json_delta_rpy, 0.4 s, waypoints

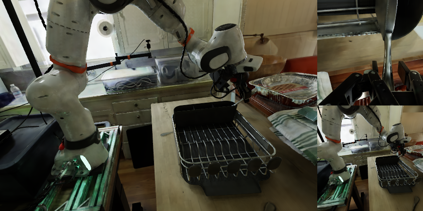R 720 84 190, 40 14 -90, 10 98 20, 34. Camera 288 -539 519, 5 90 -44, 99 -10 -11

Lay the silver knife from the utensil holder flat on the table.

{"arm": {"position": {"x": 0.7, "y": -0.1, "z": 0.1}, "rotation": {"roll": -0.1, "pitch": 0.0, "yaw": -0.9}, "grip": 0.00}}
